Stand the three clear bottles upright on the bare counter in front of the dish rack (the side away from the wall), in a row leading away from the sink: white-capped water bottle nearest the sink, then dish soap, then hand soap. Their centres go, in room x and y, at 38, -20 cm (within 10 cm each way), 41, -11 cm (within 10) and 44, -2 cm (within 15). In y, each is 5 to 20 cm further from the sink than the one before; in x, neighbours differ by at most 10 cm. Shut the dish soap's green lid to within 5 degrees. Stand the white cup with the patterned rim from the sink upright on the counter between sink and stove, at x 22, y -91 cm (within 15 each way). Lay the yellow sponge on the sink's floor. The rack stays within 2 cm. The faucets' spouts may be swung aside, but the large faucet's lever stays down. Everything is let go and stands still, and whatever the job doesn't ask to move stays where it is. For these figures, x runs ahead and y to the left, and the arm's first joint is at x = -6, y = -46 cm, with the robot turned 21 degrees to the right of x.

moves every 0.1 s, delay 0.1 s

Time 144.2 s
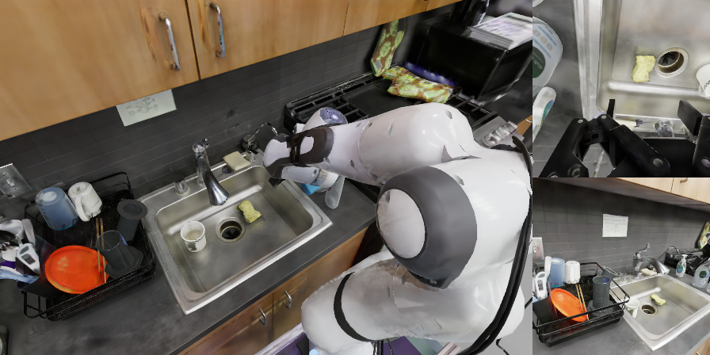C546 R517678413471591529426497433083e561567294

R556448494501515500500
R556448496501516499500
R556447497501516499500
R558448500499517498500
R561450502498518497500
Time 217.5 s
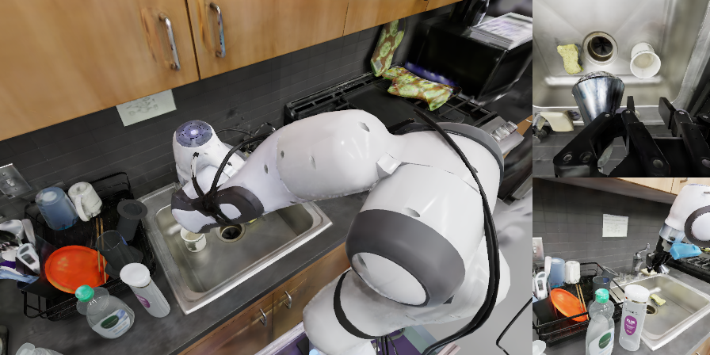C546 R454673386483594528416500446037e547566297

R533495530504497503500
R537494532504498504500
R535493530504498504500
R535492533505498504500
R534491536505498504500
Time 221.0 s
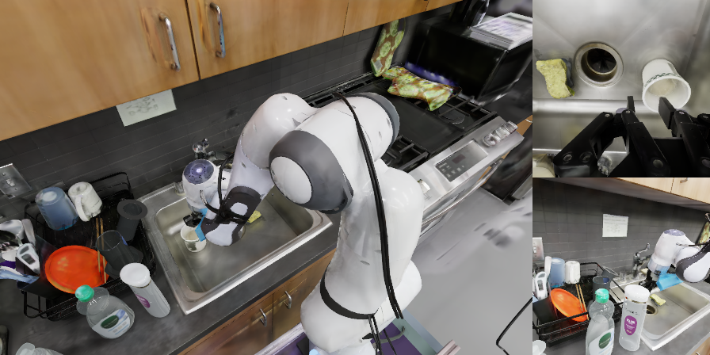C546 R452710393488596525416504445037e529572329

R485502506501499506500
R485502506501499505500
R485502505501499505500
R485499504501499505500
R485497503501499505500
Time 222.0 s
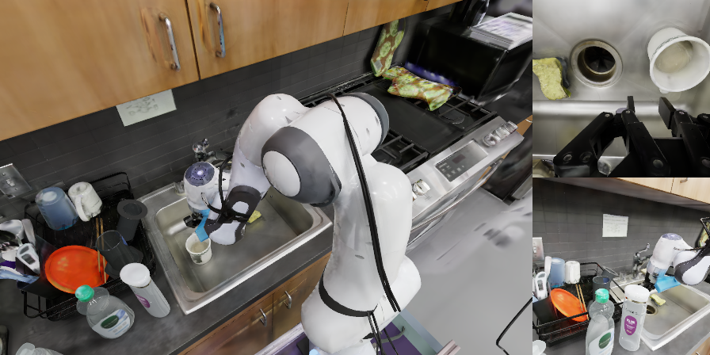C546 R451713395486596525416502445037e527574333

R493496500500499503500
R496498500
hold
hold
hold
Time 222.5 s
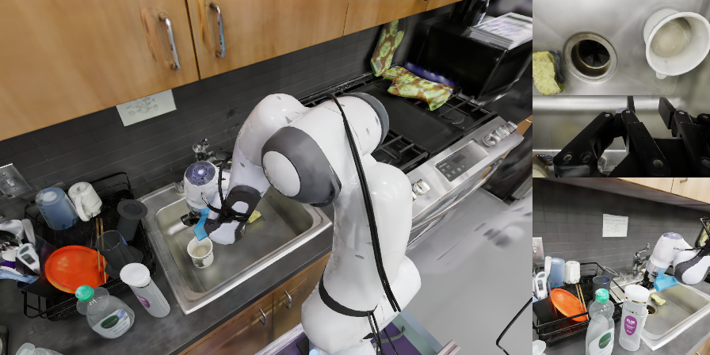C546 R448712395483595526417500445037e527574333

hold
R506510489
R511519479
R515525472
R517533469
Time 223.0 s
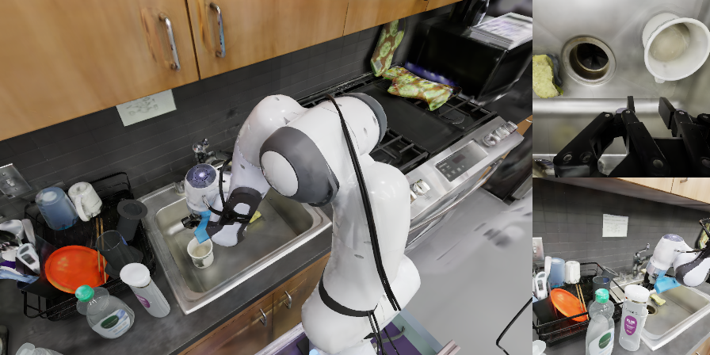C546 R449715393482595525417500444037e525575334

R517536470
R514533475
R509531484
R504528494
R500521501
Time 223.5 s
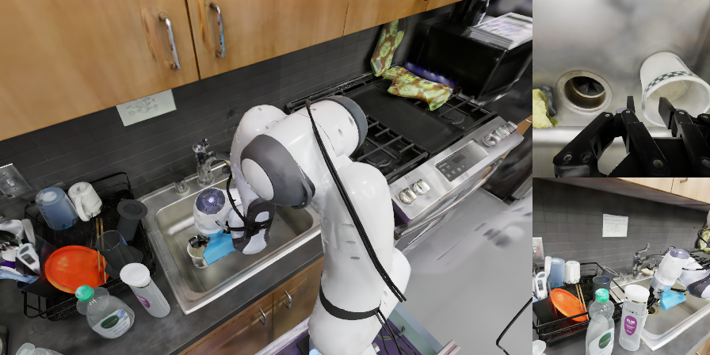C546 R454727383483595524418500443037e519578335

R498515504
R498510504
R499505503
R500502502501501500463
R501500502501501500463
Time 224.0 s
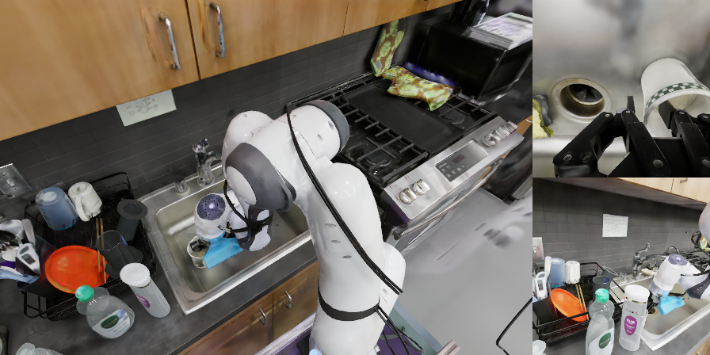C546 R454732384483595525417500444036e513582337

R501500501501501500465
R502500501501501500475
R501500501501500500485
R502501500501500500491
R502501500500500500491
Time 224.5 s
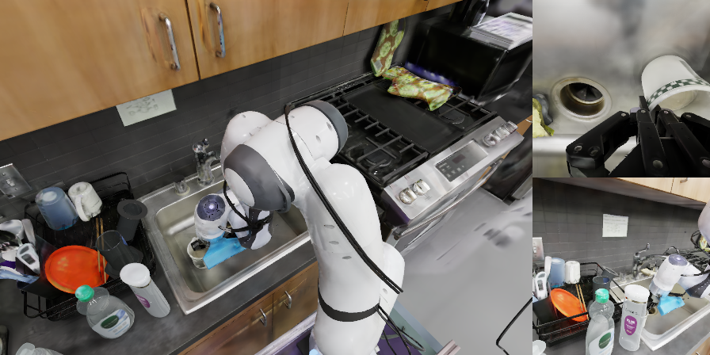C546 R453732384483595525417500444008e512582337

R502501500500500500491e503500503
hold
hold
hold
hold
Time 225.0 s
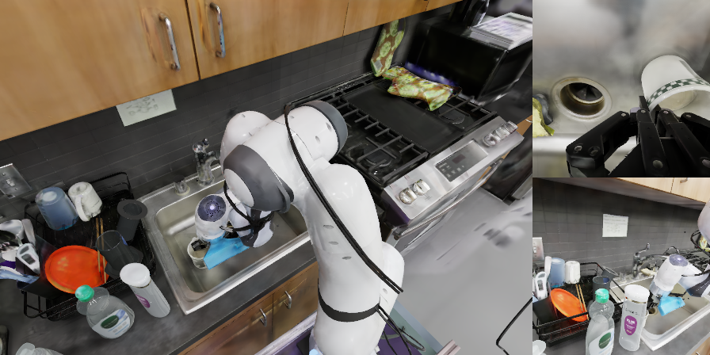C546 R454732384482595526417499444008e512582337

R501483500
R501466500
R503459500
R507455498
R511462498
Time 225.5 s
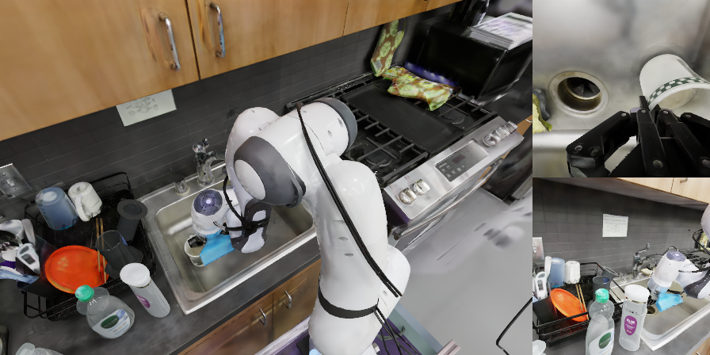C546 R451728385482595524417498445008e517580337

R512472497
R511481497
R508486497
R506487498
R504487499
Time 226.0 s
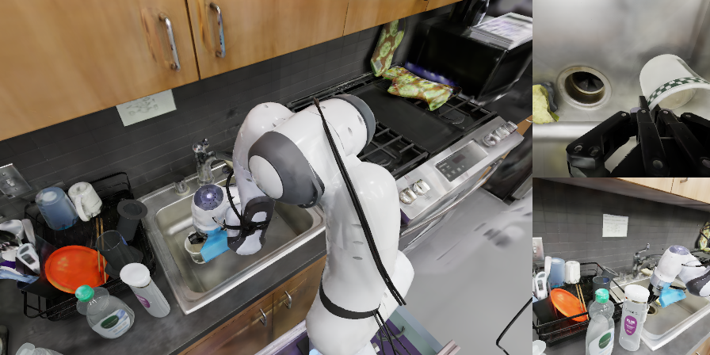C546 R453723384482595524417499444008e522576334

R504487500
R503490500
R502494500
R501498500
hold
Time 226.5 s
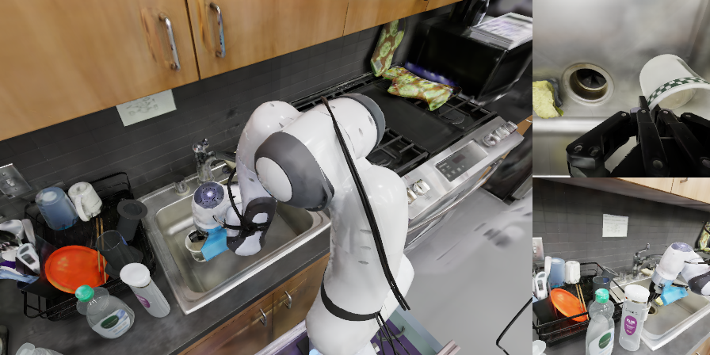C546 R454719384483595526417500444008e525574331

R499502500
R498502501
R498502501
R498502501
R498502501
R498502501
R498502501
R498502501
R513489505500504500492
R528476510500508500492
R545465514500510500492
R559456514501510500492
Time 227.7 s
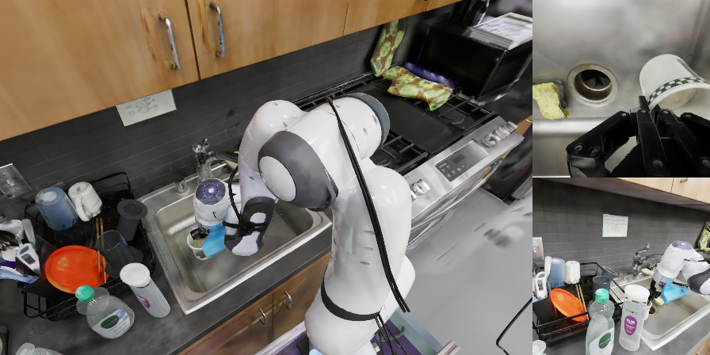C546 R457718387484595525414499449008e527573330

R562457511502508499492
R559462507502506499492
R553467504502505499492
R550473505502504500492
R549476507502504500492
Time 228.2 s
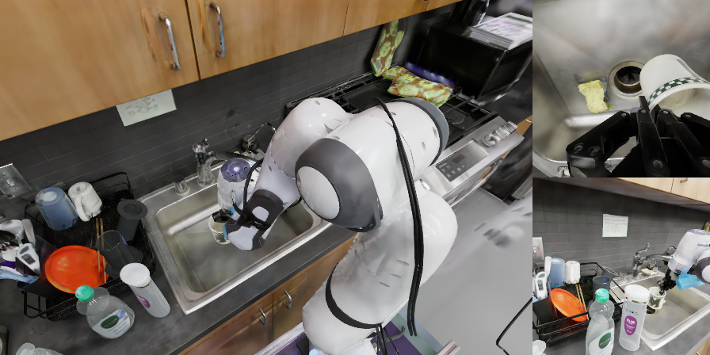C546 R476706393487596527410500457008e539567318

R548478509501503501492
R547479509501503501492
R545479509
R542480508501502501492
R541480508
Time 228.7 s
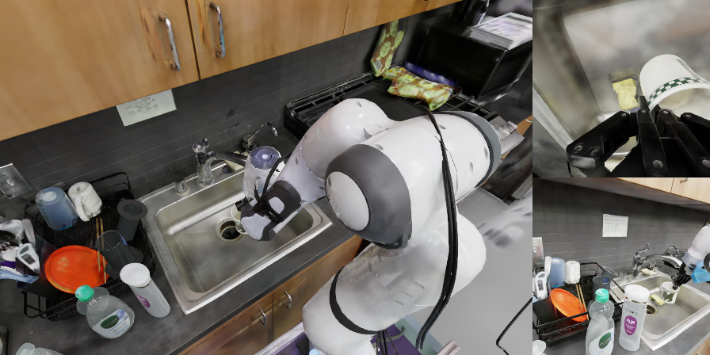C546 R494701399489595528408501461008e548566310

R541480508501502502492
R540481508
R540481510500502502492
R541482511
R540482513500502502492
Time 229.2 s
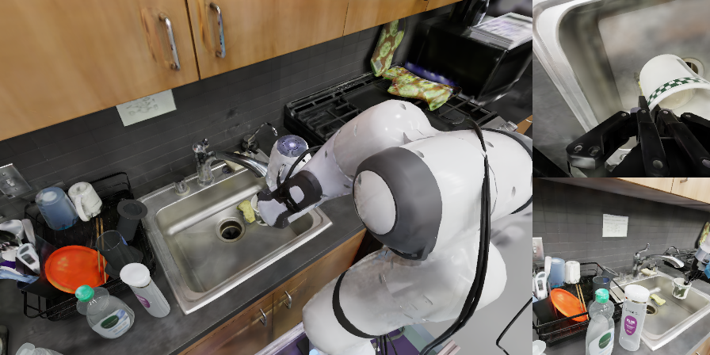C546 R511696404490595528407501464008e556566305

R541483515501503502492
R541483518501503501492
R541483521
R542483524501502501492
R542484527501503501492
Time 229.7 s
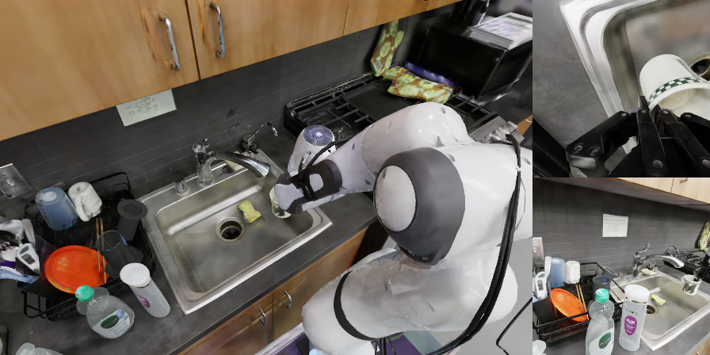C546 R526692410490595528406500467008e562567301

R542485528501503501492
R541486529
R540488531500503500492
R539490532e497499517
R537491535500503499492
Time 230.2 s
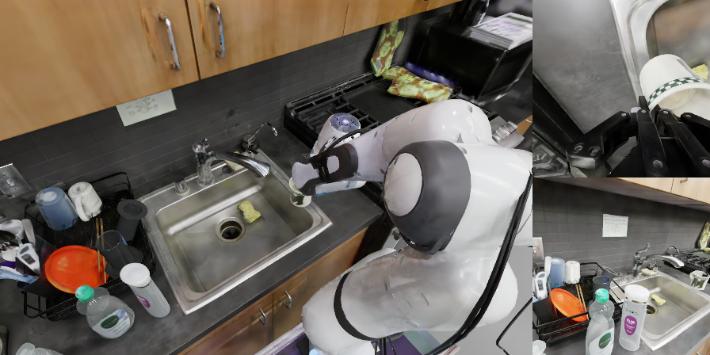C546 R542689418490595529404499470008e565567302

R538493537
R539494537500503498492
R541496537500503499492
R541498538500503499492
R537499536
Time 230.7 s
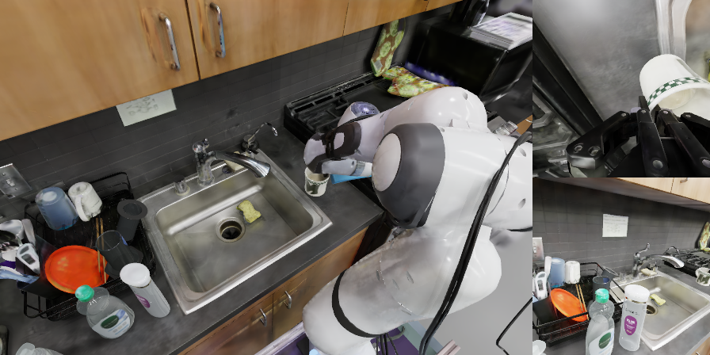C546 R556687428490595530403498474008e563567309

R531507532
R524513527500501497492
R517512521500501497492
R512513518500501496492
R510512516501501496492
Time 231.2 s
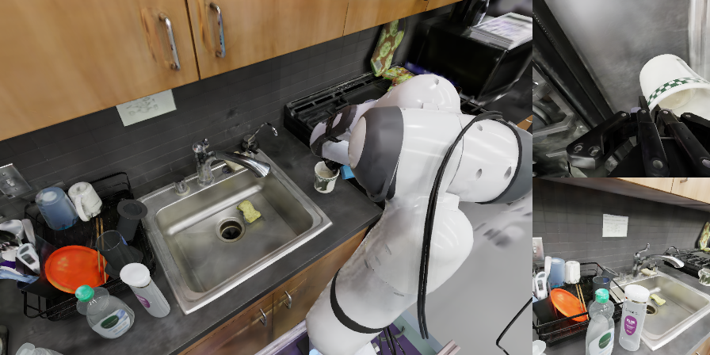C546 R564691434490595528403497475008e558567319

R510510515502501497492
R511507515503501496492
R511504514503501496492
R511503514504501496492
R510502513504501496492
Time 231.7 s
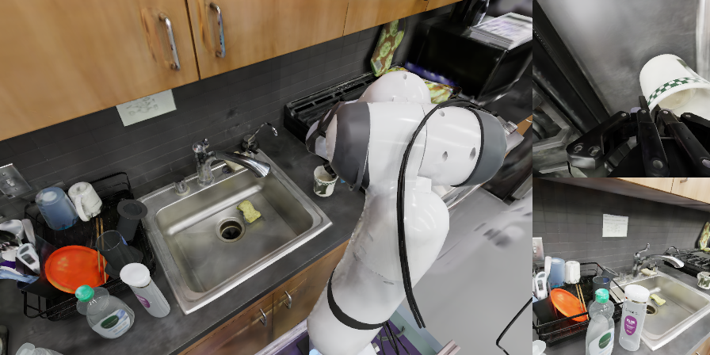C546 R564697435490596527403496476008e551568325

R510503513504501496492
R509502513503501496492
R508500513503501496492
R508497514504501496492
R508495513504501497492
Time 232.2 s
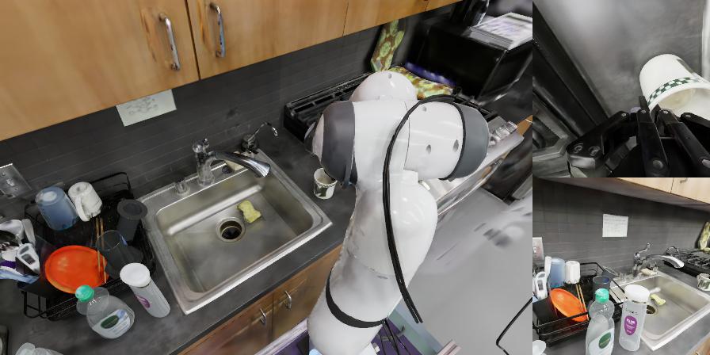C546 R564700435490596527403497476008e548569328

R509493513504501497492
R509493512504501497492
R509493512504501497492
R508494510503501497492
R506496506
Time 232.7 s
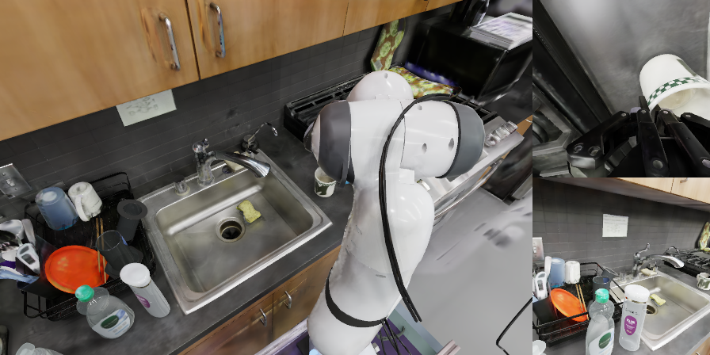C546 R565699437491595529403498476008e548569329

R504498503
hold
hold
hold
hold
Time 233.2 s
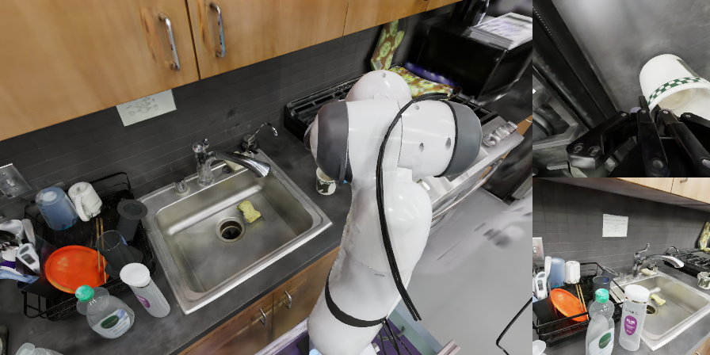C546 R566698438493595530403500476008e547569330

hold
hold
hold
hold
hold
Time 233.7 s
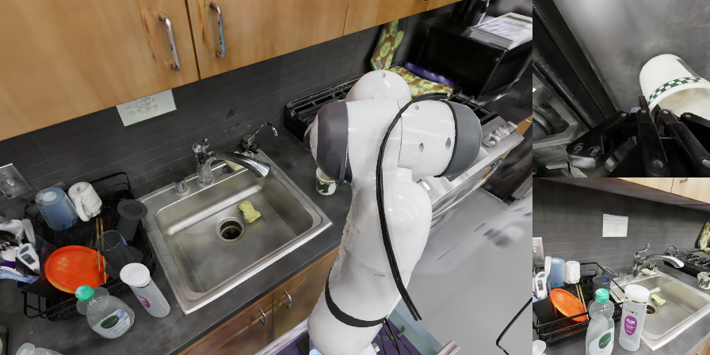C546 R567698438493595530403501476008e547569330

hold
R499500499500500501528
R499499499500500501528
R499498499500500501527
R498498499499500501518
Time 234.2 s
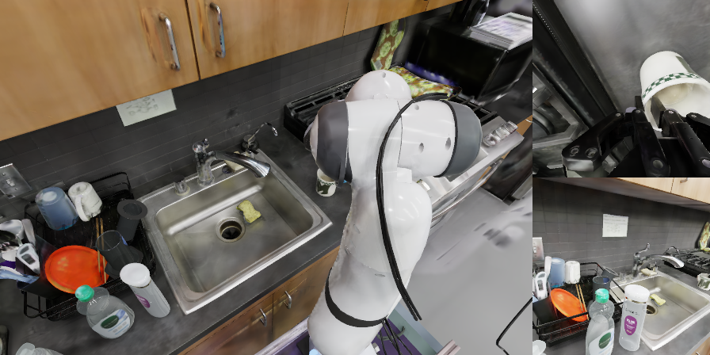C546 R567698439493595530403501476022e548569329

R499479498499500501509
R499461497
R498444489499500502519
R497434480499499505519
R500438471499499506537
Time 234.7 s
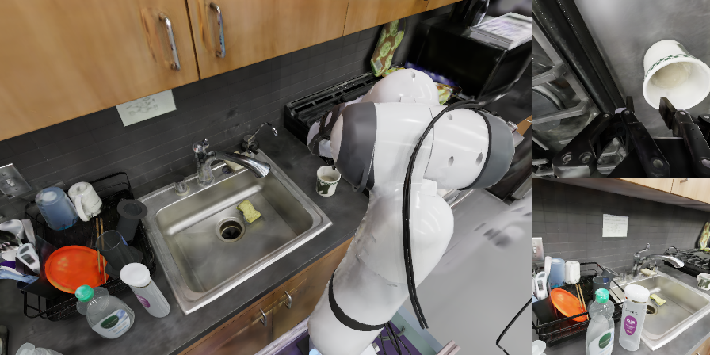C546 R567688440497595531403505477043e555568322

R503443467499500505527
R503455468499500504531
R500467469498499502522
R498484475497499501512
R497496480496499501500
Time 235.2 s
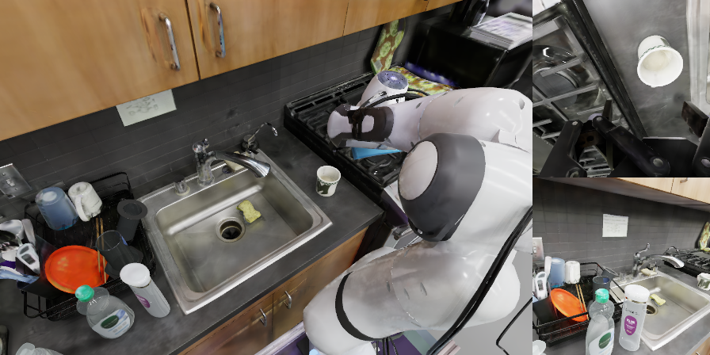C546 R569668434493594533403501477087e570568302

R497504484496499500500
R498507487496499499500
R499507488496499499500
R499506488496500499500
R500505490497500499500
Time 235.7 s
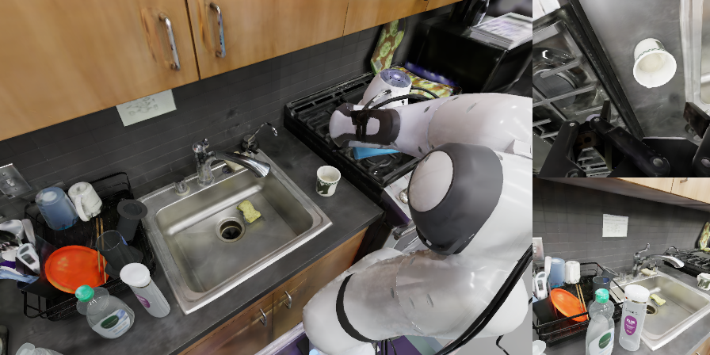C546 R569667431492594532403500476089e571569298

R500503494
R500501497
hold
hold
hold
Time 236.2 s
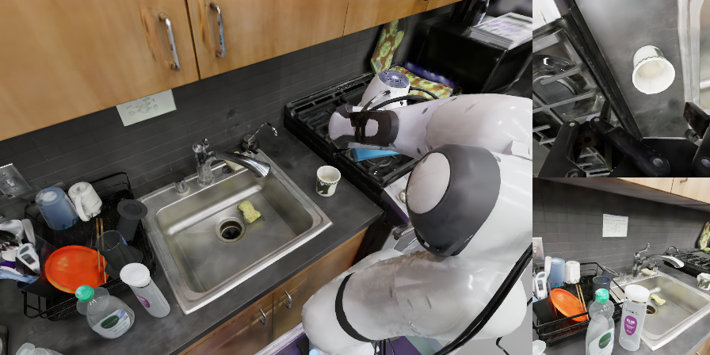C546 R569668429493595530403500476089e571569298

hold
hold
hold
hold
hold
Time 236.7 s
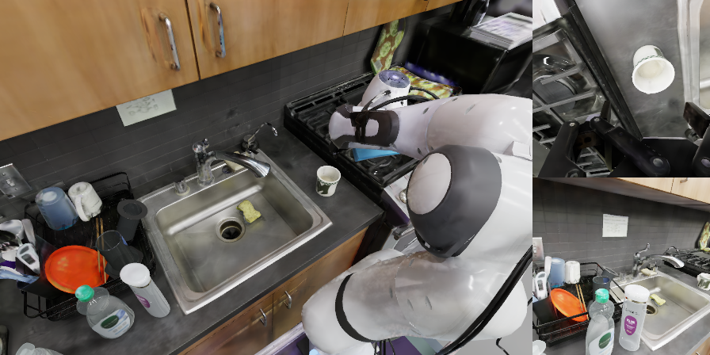C546 R569668429493595530403500476089e571569298

hold
hold
hold
hold
hold
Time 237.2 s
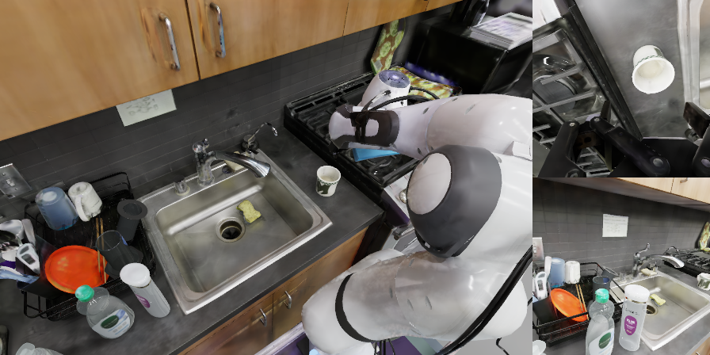C546 R569668429493595530403500476089e571569298

done
